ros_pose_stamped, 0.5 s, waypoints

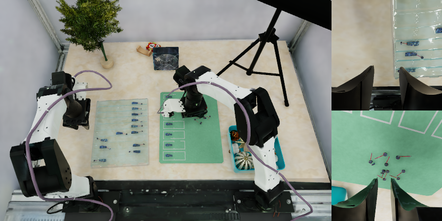R 334 -96 51, -4 4 -100, 96 27 -3, 18. L 258 351 112, 24 -1 -97, -1 -100 1, 40. Camera -155 16 959, 49 2 -87, 0 -100 -2
right_pose: {position: {x: 0.3344, y: -0.0960, z: 0.0508}, orientation: {x: -0.606, y: -0.795, z: -0.003, w: 0.026}}
right_gripper: {position: 0.0185}
left_pose: {position: {x: 0.2576, y: 0.3515, z: 0.1122}, orientation: {x: 0.992, y: -0.002, z: 0.123, w: 0.003}}
left_gripper: {position: 0.0395}

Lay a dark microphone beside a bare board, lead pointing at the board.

right_pose: {position: {x: 0.3374, y: -0.0958, z: 0.0307}, orientation: {x: -0.620, y: -0.785, z: -0.008, w: 0.021}}
right_gripper: {position: 0.0181}
left_gripper: {position: 0.0391}
